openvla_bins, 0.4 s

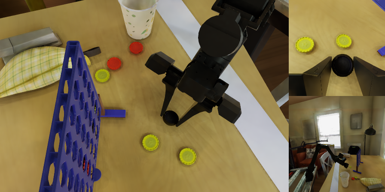R 54 39 536, -50 80 35, -82 -56 10, 29. Camera 532, 0 -46 -89

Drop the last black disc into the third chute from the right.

127 128 127 128 127 128 74
